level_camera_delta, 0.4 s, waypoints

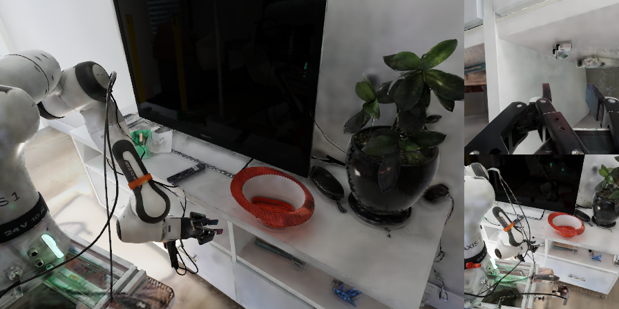R -120 810 781, 83 41 38, -38 -9 92, 41. Camera 685, -4 54 84, 100 8 0

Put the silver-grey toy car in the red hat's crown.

R552552533491507494499
